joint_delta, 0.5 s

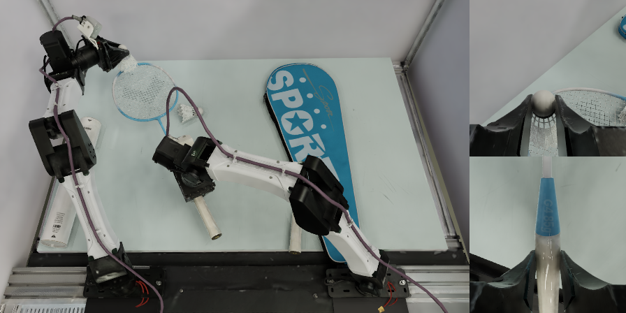R joints 64 128 113 -57 10 37, 213 127 82, 29 20 -94, 45 -89 -5, 26. L joints 18 139 118 9 62 13, 633 358 202, 71 -70 -8, -70 -71 -6, 23. Camera -183 3 947, 51 2 -86, 0 -100 -2

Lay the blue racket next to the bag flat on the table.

R518677729418529518484 L500537446585502501489
